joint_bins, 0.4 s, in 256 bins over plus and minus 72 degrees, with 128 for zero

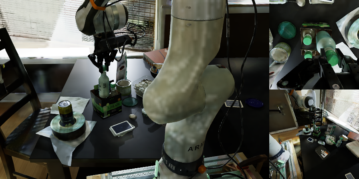R joints 19 2 1 -134 1 141 -6, 499 188 264, 8 4 -100, -46 89 0, 25. Camera -491 229 772, 83 -15 -53, -18 -98 -1

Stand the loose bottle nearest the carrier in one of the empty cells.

128 131 128 129 128 128 128 1
